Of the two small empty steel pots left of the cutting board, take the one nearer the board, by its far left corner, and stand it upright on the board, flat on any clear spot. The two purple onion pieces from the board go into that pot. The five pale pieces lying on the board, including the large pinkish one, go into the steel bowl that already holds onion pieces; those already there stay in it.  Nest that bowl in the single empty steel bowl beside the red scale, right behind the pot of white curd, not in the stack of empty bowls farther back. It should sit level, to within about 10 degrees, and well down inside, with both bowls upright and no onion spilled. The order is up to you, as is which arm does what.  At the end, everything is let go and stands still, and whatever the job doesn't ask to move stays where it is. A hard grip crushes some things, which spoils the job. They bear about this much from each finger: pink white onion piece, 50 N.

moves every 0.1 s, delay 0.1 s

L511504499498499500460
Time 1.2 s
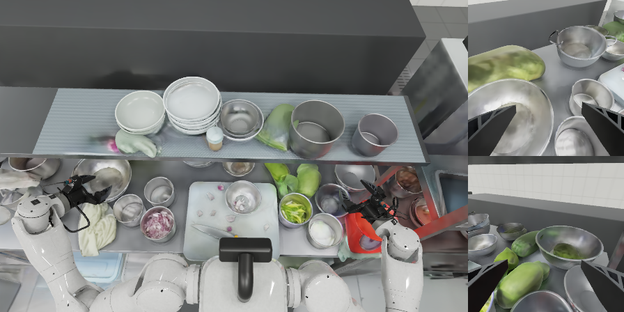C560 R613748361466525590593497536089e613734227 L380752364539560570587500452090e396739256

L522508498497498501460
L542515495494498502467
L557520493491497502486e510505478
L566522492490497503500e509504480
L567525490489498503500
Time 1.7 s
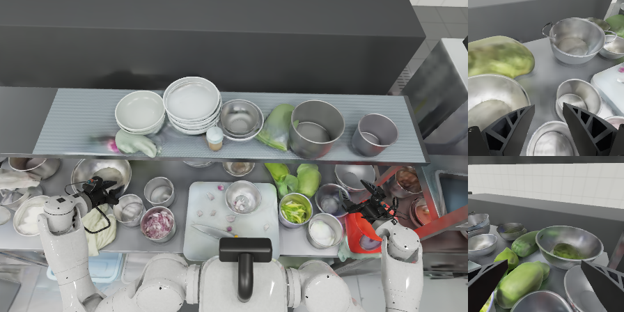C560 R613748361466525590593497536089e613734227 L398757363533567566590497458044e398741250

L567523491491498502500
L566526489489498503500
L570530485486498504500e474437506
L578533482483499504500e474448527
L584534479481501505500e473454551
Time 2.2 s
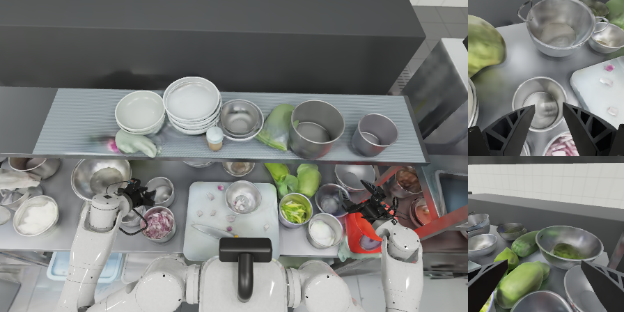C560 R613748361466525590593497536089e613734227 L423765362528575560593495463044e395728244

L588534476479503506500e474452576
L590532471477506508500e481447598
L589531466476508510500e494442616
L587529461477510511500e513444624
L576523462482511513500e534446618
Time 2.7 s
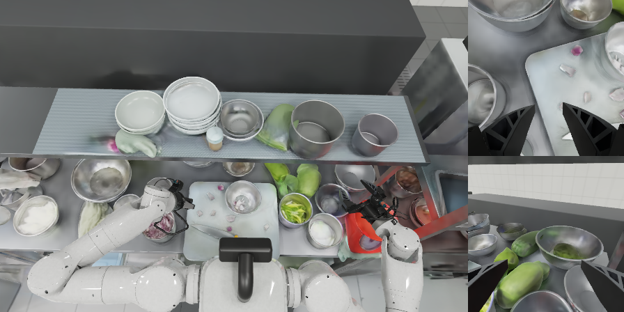C560 R613748361466525590593497536089e613734227 L461777353523591534593490464044e388706279

L564515467488512512500
L559514468490511511500
L554514470491510510500
L550515471492509509500
L534516481495506506500e555491537
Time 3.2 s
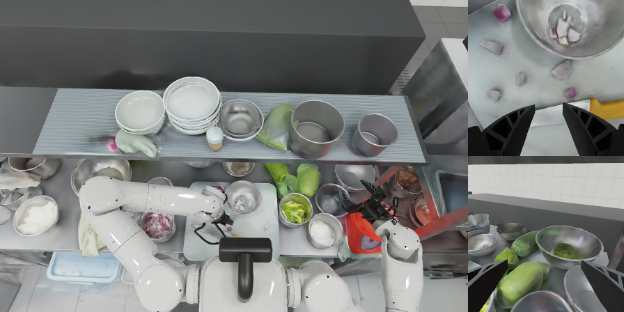C560 R613748361466525590593497536089e613734227 L492785336508599511588498452044e412688324

L520516489496504504500e538495521
L506509496498501503500
L502503499
hold
hold
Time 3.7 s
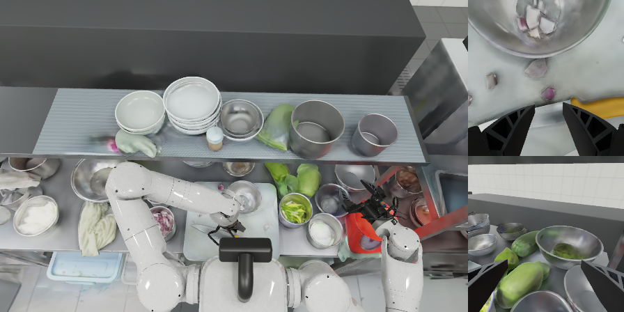C560 R613748361466525590593497536089e613734227 L500789332504600506586500448044e428687333

hold
L500510501500499500493
L501518501500497500493
L501524500500495500500
L502527500500493500500e515506508
L501522499499496500500e515500506
L499514500
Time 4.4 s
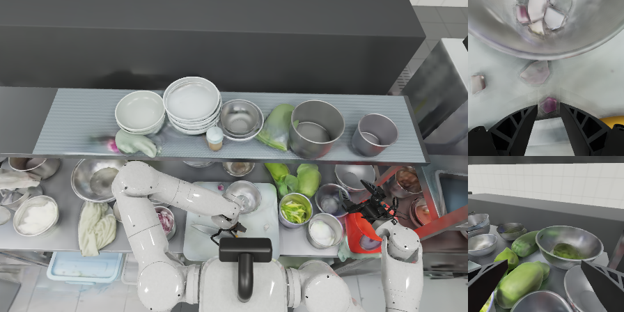C560 R613748361466525590593497536089e613734227 L500799333504600506590500455037e431690336

L500506502500500500462
L500503500500499500462
L500501500500500500477e506493500
L500501500500500500479e506492500
L500500500500500500479
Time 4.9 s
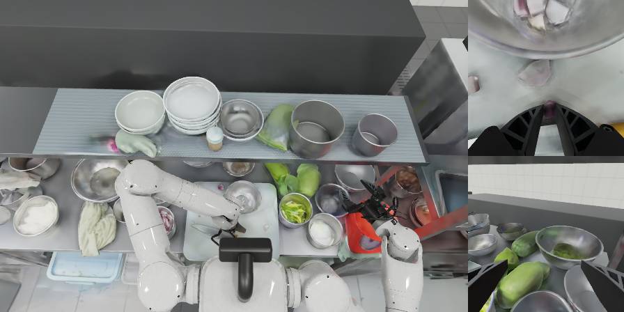C560 R613748361466525590593497536089e613734227 L500801333503600506590500456022e433690337

L500500500500500500479
hold
hold
R494504500496502500460 L496490501
R489507500493504501460 L491480503501500499490
R476512501486507502462 L473472515505500498490
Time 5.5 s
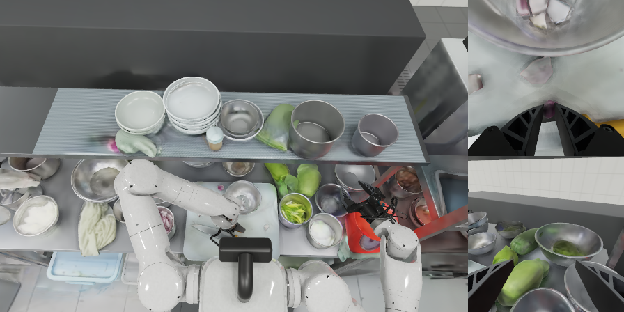C560 R612750361468529590594499534066e613734227 L499799333503600506590500456022e431687334

R468518501480510502481 L457469524507501497490
R457519502478509502493 L446473530508499496490
R455520502477510503500 L444477532509498496490
R453520501477509504500 L443481531509498496490
R452521500476509504500e535476553 L443483531509498496490
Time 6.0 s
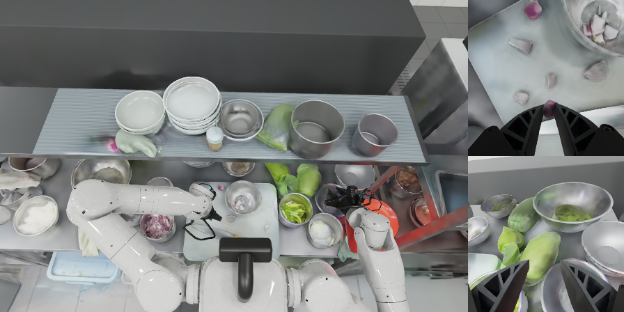C560 R597761362483560578598514510038e618733236 L475788346508598518588502453022e406684314

R450523496474510504500e541453565 L443484531508498495490
R447527491471512503500e538439580 L443484533508498495490
R443528483470513503500e527434589 L442488535509497495490
R443525477472513502500e511432592 L443491535509497495490
R448520476478511502500 L447507536512497495490e494539462
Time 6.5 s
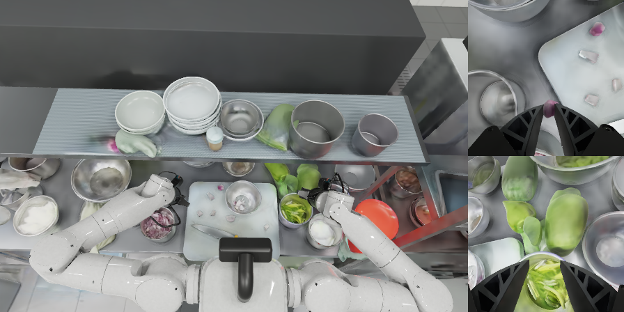C560 R577769360489583554596524483038e632716263 L449781360513595530588503452022e387699285

R453516477483511503500 L450519539516498496490
R456517474485511505500 L462537525510499498490
R458517472487511506500 L473544517505499500490
R461518470487512502500 L484538505493502504490
R462520467487512497500 L488529496482503507490
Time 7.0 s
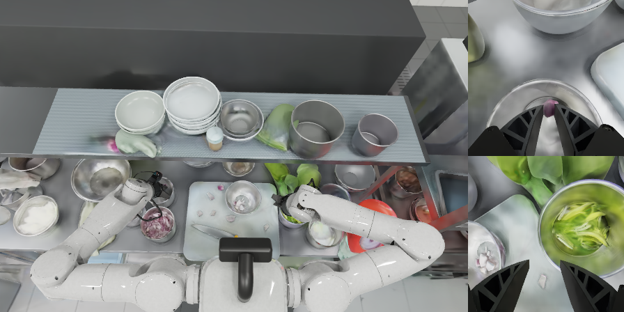C560 R550779345490596525584521450038e626698296 L428794377517586547589507455022e387706279

R470520473488509493500 L494518495478504509490e522451566
R476519477488507491500e470529547 L496516492476504509490e531454569
R484515488492506494500 L495511498483504508490
R490512494495503498500 L498513501490503505490
R497507498497502499500 L500511498495501502490
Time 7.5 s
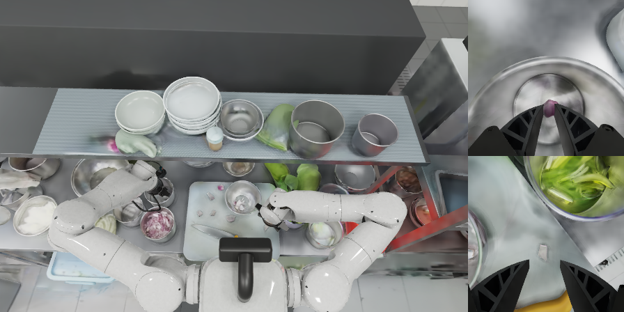C560 R539788335503600508576503435038e613703317 L425802374509598516586501449022e396690304

R499503500e499510502 L501503500
Re501508500
hold
hold
hold
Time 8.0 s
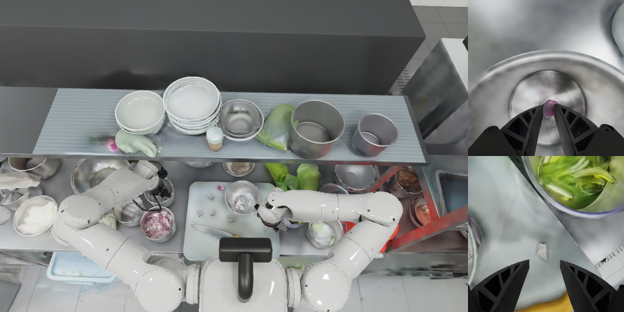C560 R539790334504600505575500434038e612706319 L425805373507599512586500448022e398690308

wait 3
R500508501500500500492 L500500500500500500514
R500517502500500500492 L500500500500500500514
R500525502499500499495 L500500500500500500512
R500527502e497523502
R500522501e500523499 Le504493504
R499515498 Le505492505
